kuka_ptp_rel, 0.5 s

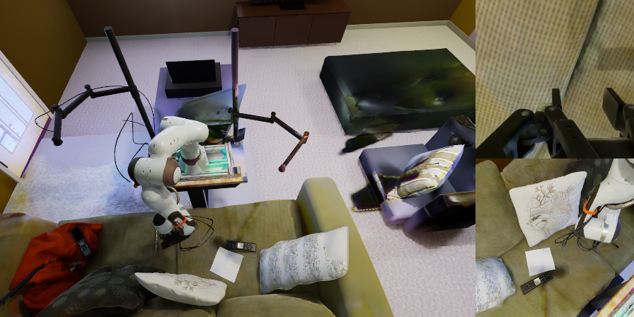R joints -20 61 4 -129 41 187 103, 345 -153 89, -8 1 -100, 32 -95 -4, 43. Camera 905 190 1648, -58 5 -81, 9 100 0

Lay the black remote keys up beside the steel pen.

PTP_REL {A1 5.69, A2 -0.18, A3 2.11, A4 -1.42, A5 -0.10, A6 1.87, A7 -1.33}
GRIP(51.2)
